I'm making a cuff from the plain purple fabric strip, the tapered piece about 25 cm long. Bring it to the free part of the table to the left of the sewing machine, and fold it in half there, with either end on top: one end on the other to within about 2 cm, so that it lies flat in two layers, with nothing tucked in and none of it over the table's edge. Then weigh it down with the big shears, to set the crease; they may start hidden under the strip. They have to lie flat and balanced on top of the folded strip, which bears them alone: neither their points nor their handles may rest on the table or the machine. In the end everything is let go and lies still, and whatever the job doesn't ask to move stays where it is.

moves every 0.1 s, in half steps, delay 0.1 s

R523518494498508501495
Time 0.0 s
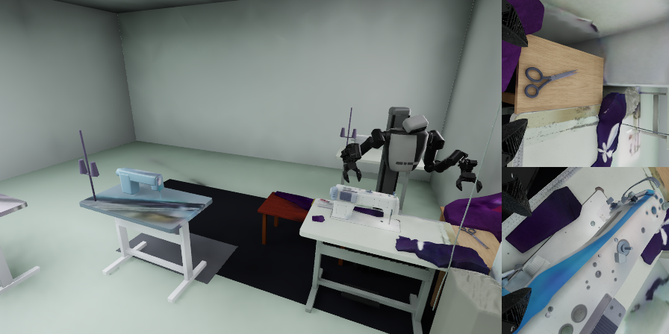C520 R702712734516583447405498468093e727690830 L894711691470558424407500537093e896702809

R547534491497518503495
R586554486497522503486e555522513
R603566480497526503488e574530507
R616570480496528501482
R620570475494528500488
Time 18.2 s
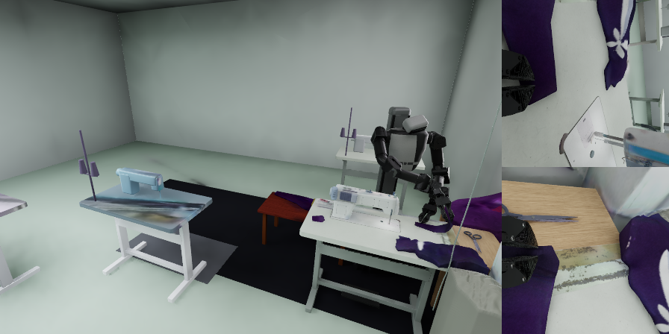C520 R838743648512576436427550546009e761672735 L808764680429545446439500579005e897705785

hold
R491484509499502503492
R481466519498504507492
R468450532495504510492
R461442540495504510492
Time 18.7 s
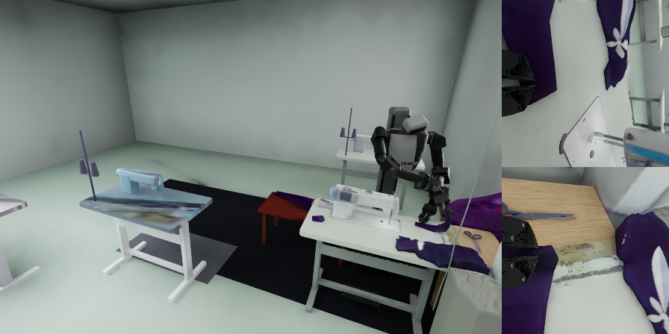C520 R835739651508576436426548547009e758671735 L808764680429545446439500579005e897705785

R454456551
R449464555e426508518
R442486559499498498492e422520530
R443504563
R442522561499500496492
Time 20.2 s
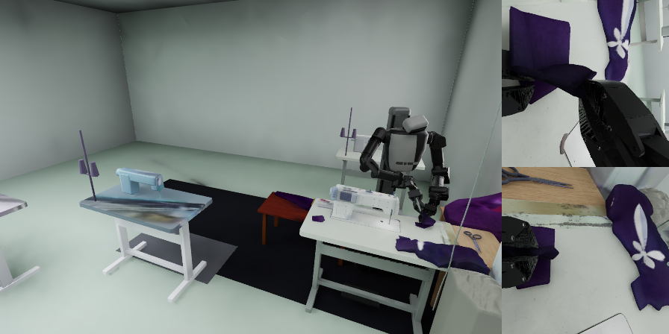C520 R807744678507571430427551545009e727679752 L808764680430546446439500579005e897704785

R501504504
R501502504
R501502504
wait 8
R501500502 L503496501
R501498502 L506492504
R494504502497500499492 L531488523
R485512501 L554484541
R475528500494504500492 L574486545
R468538494490506501492 L580488545500498500500
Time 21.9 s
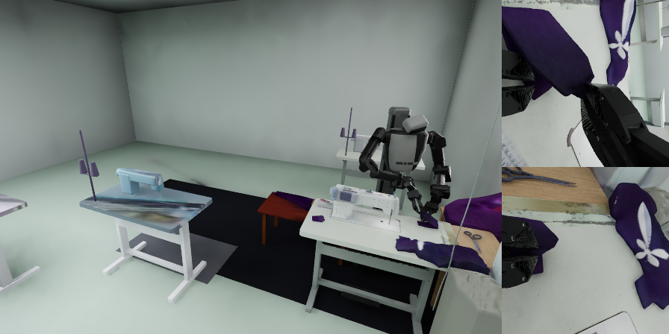C520 R806746680509571430427552544009e727681753 L816762686429546446439500579005e903703790

R473548501490506501492 L600482496508486493507
R482542502489506499492 L611474453515476487507
R491530503493504498492 L614456418511474484511
R492518501e503518522 L609460415513476483508
R494504494e501512515 L600466401513476483513e487506437
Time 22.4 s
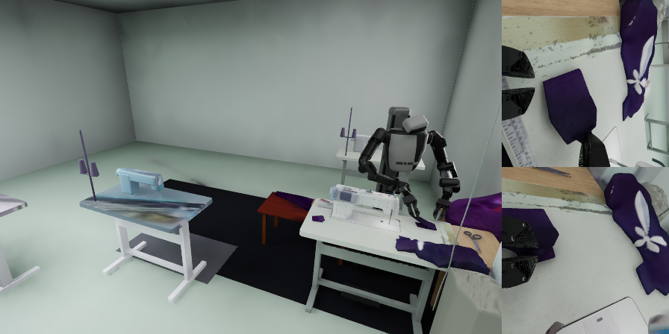C520 R802756681507566425429556543009e728686759 L842759681443559442428498569013e912698791

R492500494 L590472390514476485510e472510416
R491498492 L572482381515476489515
R492498494 L563492374515476489511
R492498494 L553498373517478488515
R491496492 L547502375517480488511
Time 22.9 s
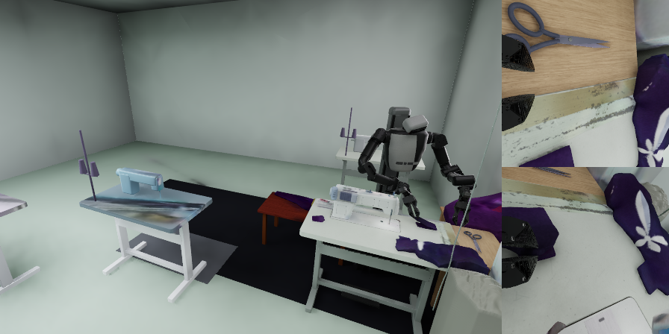C520 R802757681507566425429556543009e728687760 L863757654465575444414499552032e906697768

R494498494 L535508389512486492510
R496498495 L527518409507492496505
R497498497 L516520442
L510514465
L501508485
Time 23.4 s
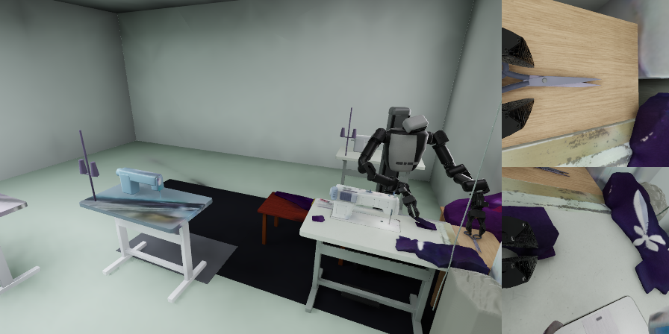C520 R801757681506566425429556543009e728687760 L870761631474581447410500544043e897688744

L501502496
hold
hold
hold
R502498499498500501521 L499502498
R502498499498500501521 L499506498
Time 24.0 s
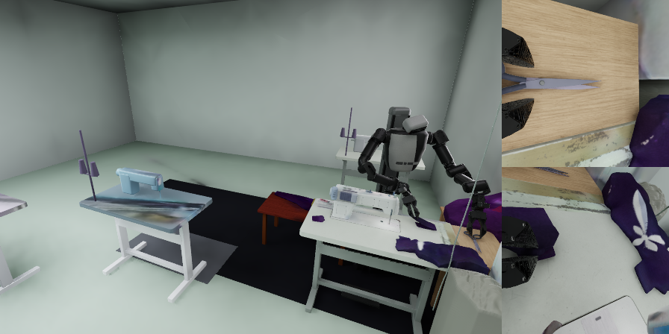C520 R801757680506565425429556543010e728687760 L871762630474581447410500544043e896687742

R501488516500500500517 L498512501
R501472529500500500506 L498514501
R484458552 L500512500
R468450568 L500508500
R451456580
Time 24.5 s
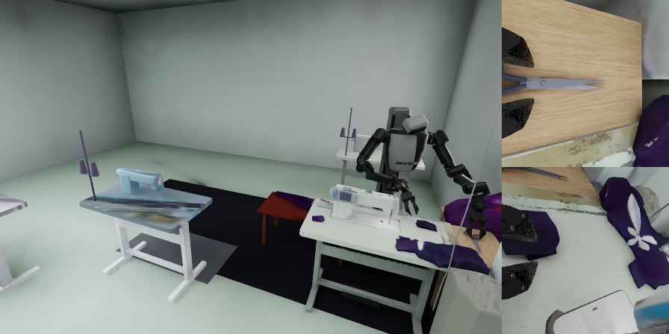C520 R798750688505565424429556543028e723685763 L871764630474581447410500544043e896687742

R444458584e427476566
R453472566e442482561
R467482547
R488488521
R496498508
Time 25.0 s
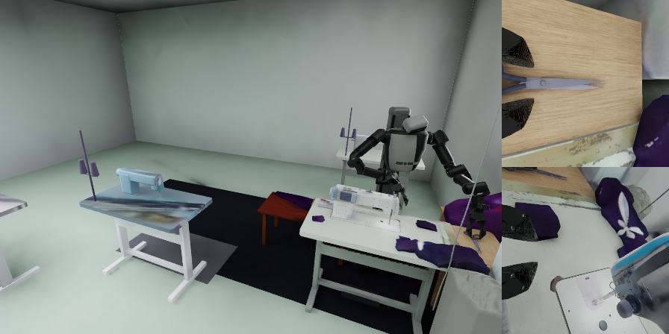C520 R787742703505565424429556543028e710680774 L871764630474581447410500544043e895687742

hold
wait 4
L500504500
L500508500
L501512502
L501510502
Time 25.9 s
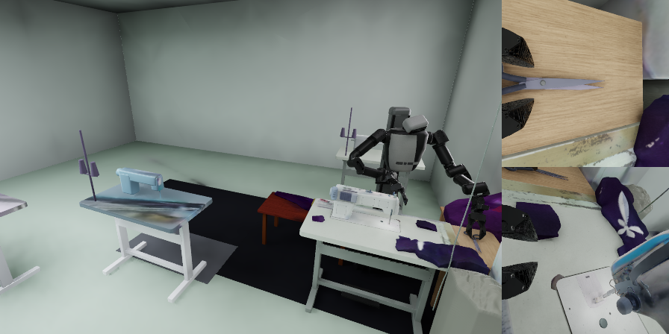C520 R787742703505565424429556543028e710680774 L871765630474581447410500544043e895687742

L501510502
L501512502
L501512502
L499510503
L498508501
